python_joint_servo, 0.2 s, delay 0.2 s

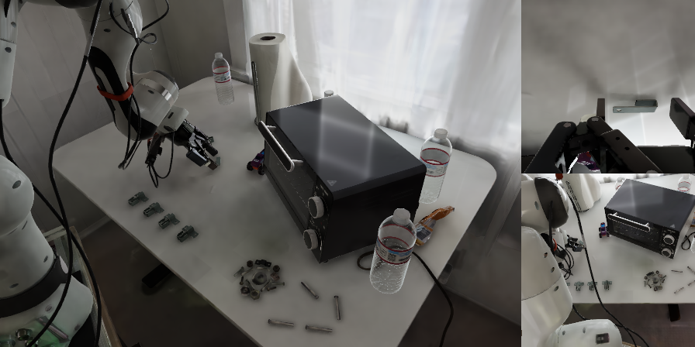R joints 30 34 11 -123 -84 141 141, 470 312 15, 51 -26 -82, 44 90 0, 67. Camera 190 -541 647, 35 70 -62, 86 -51 -9
arm.servo_j([0.526, 0.591, 0.189, -2.147, -1.462, 2.462, 2.455])
arm.gripper.move(0.067)

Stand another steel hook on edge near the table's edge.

arm.servo_j([0.508, 0.589, 0.202, -2.150, -1.465, 2.461, 2.452])
arm.gripper.move(0.066)
